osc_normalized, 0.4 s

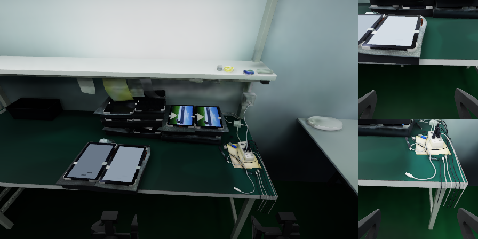R 453 -246 114, 94 0 -35, 0 -100 -1, 89. L 450 247 123, 94 1 -34, 0 -100 -2, 89. Base. Head 0 36. Camera 155 59 741, 82 -1 -58, 0 -100 1

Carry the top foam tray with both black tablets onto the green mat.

[0.000, 0.000, 0.000, 0.000, 0.000, 0.000, -0.98, 0.000, 0.000, 0.000, 0.000, 0.000, 0.000, -0.98, 0.124, -0.004, 0.000, 0.000, 0.000]
